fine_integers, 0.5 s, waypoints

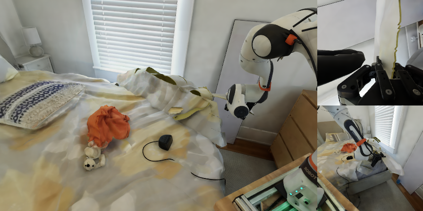R 625 -226 115, 73 -59 -34, -4 46 -89, 18. Camera -68 646 712, 75 -35 -56, -40 -91 4
62537,-22628,11533,-5865,20624,-12287,1832

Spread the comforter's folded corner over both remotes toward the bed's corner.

61730,-20950,7186,-5455,21320,-11036,4
